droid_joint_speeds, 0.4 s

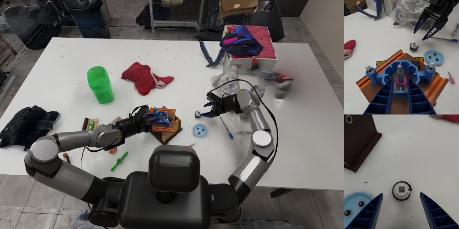R joints -89 -64 79 -50 36 -69 15, 548 -191 83, 23 68 -70, 95 -32 0, 62. L joints 17 133 22 -137 -33 10 -56, 417 82 187, 62 -66 -42, -73 -68 -1, 21. Camera -130 -32 1051, 55 3 -83, 5 -100 0

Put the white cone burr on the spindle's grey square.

[0.01, 0.02, 0.00, 0.04, -0.01, -0.01, -0.02, 0.39, 0.00, 0.00, 0.00, 0.00, 0.00, 0.00, 0.00, 0.79]
